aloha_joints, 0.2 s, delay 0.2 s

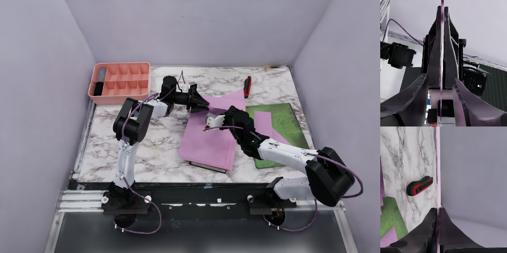R joints 39 75 33 24 20 -75, 351 -139 182, 91 28 -31, 33 -6 94, 3. L joints -23 126 76 42 72 -103, 368 -33 182, -10 -99 -5, 35 -8 93, 23. Camera -175 52 946, 49 -2 -87, -1 -100 1
[-0.408, 2.203, 1.326, 0.741, 1.264, -1.797, 0.26, 0.673, 1.309, 0.568, 0.419, 0.353, -1.311, 0.03]

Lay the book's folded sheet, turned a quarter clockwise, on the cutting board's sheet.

[-0.329, 2.163, 1.287, 0.695, 1.316, -1.751, 0.28, 0.692, 1.312, 0.575, 0.386, 0.478, -1.265, 0.00]
